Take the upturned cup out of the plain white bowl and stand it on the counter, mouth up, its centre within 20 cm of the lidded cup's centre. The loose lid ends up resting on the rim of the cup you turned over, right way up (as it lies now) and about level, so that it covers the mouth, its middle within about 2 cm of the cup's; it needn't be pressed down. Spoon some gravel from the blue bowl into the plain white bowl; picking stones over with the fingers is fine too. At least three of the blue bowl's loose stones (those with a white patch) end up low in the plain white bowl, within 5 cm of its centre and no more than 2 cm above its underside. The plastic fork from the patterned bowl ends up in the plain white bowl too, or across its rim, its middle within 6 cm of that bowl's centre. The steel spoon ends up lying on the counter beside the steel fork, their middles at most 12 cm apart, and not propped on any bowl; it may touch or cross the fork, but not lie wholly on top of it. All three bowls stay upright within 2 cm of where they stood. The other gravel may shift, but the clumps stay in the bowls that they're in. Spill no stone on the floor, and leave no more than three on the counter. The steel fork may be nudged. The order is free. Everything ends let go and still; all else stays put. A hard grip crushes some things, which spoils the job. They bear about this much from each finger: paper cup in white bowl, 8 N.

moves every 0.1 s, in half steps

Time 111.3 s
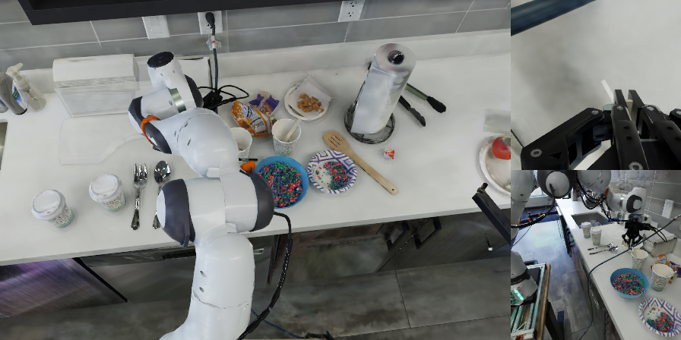C563 R458802429515598490462496408010e488692331

R514498520506506489490
R509498517504504491490
R504498511503502495490
R503500506500502498525
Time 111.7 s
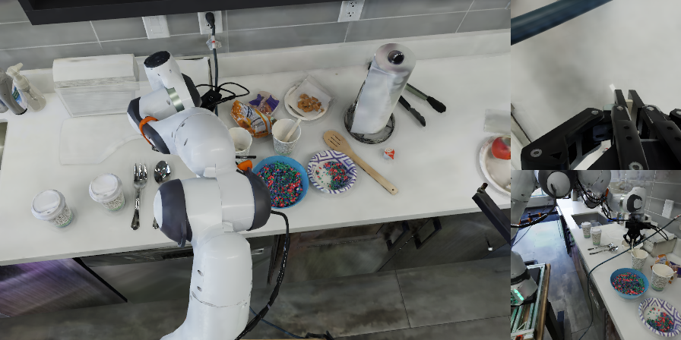C563 R459802431519598492460500408010e486692332

R504500501500500498525
R504500499498500498524
R503500495498500498516
R501498494498500500507
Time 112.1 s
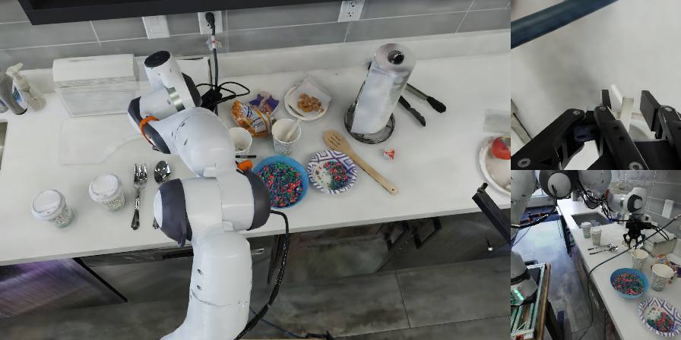C563 R459802432519598492460501408035e486693332

R501498494
R501496494
R501496496
R499496496
R500496498
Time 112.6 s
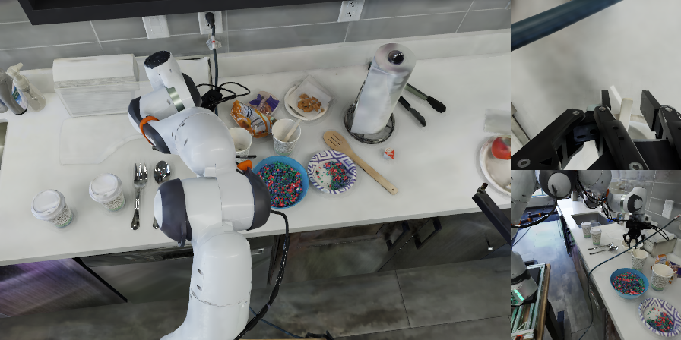C563 R459802431519598492460500408035e486693332

R500498498
R498498498
R497498496
R497498496
R497498496
R497498496
R500498498
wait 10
R499486496
R499472496
R497436484500500500540
R495406474500500500540
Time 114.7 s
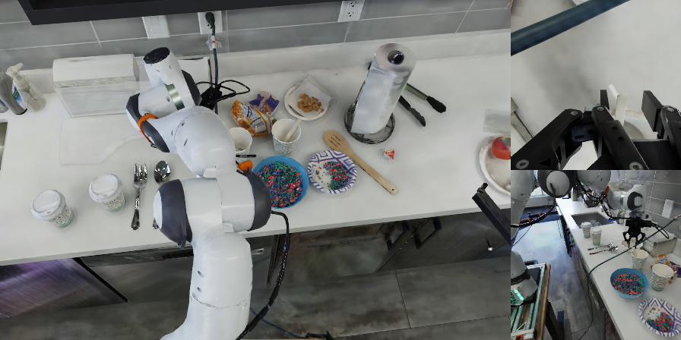C563 R459797431518598491460500409043e486690330

R491384455500498498540
R490374439500498498540
R494398440502498498531
R500426447502500498523
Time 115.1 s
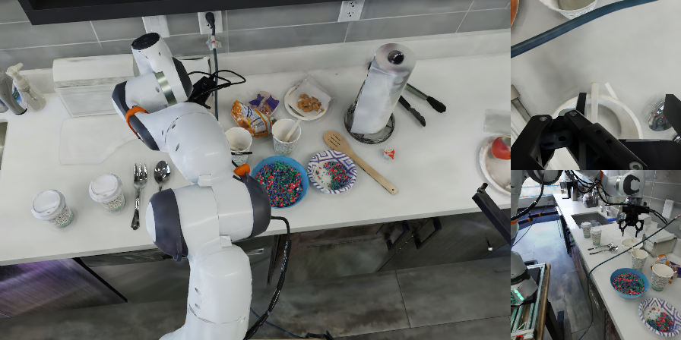C563 R456779425518598491460499408080e486682323

R505464464502500498513
R508490480
R508506490
R507510496
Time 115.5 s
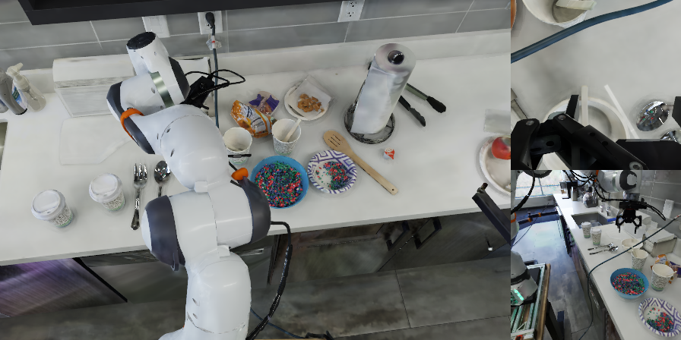C563 R457776421519598491460500408088e486678319

R504508501
R503504504
R501502504
R499500504
R499500504
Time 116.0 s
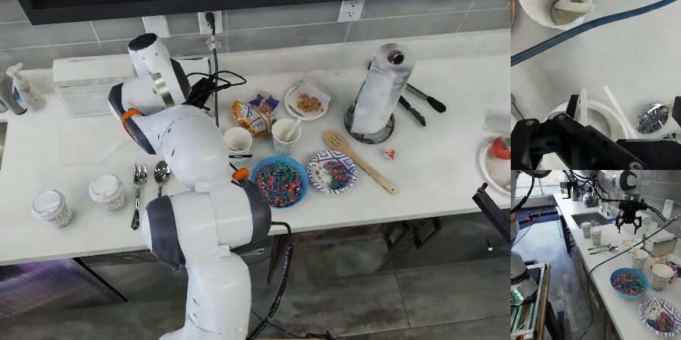C563 R457776421519598491460499408088e486678319

R499500504
hold
hold
hold
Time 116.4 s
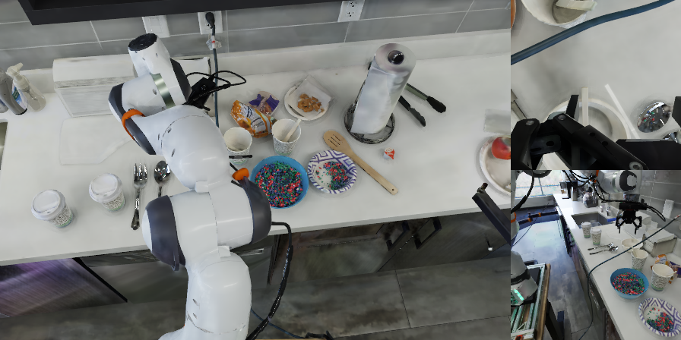C563 R457777421519598492460500408088e486678319

hold
hold
hold
hold
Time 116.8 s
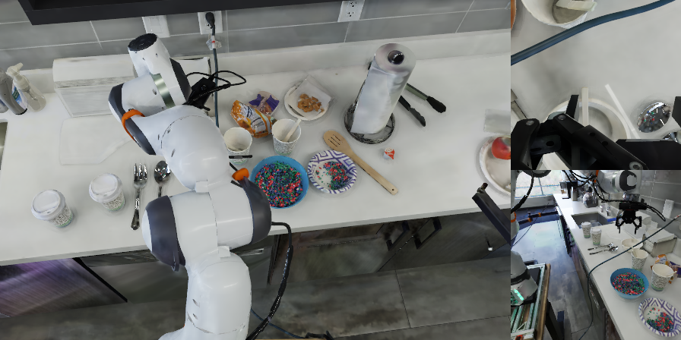C563 R457776421519598492460500408088e486678319

hold
hold
hold
hold
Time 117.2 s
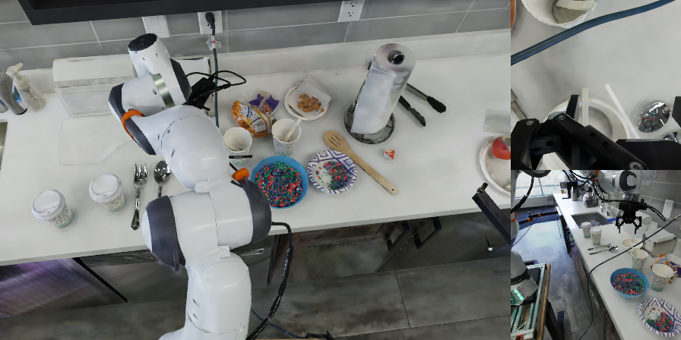C563 R457776421519598492460500408088e486678319

hold
hold
hold
hold
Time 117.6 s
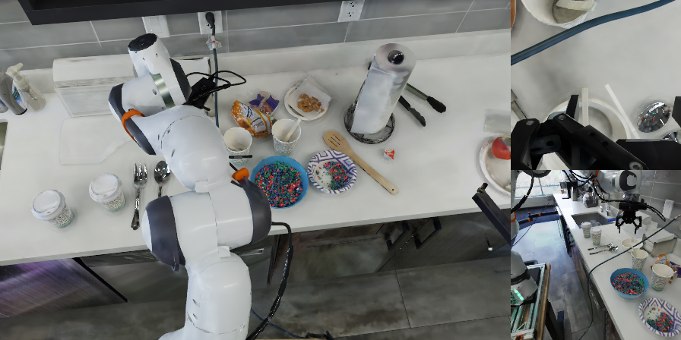C563 R457776421519598492460500408088e486678319

done
